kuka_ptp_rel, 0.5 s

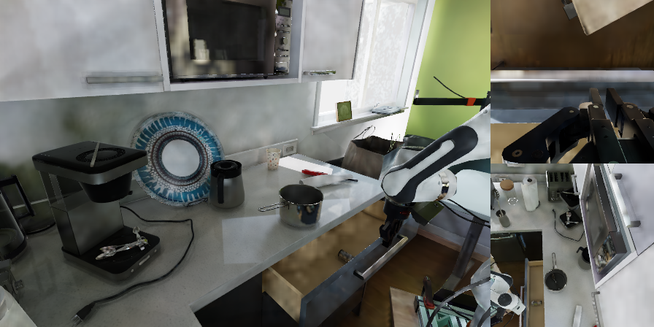R joints -42 -17 -20 -161 -5 146 -31, 189 -317 -10, 3 1 -100, 46 89 2, 13. Camera 323 539 561, 40 -84 -36, -90 -43 0

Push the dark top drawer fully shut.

PTP_REL {A1 -2.49, A2 0.89, A3 -3.99, A4 -6.58, A5 -1.70, A6 8.34, A7 -4.33}
GRIP(0.2)
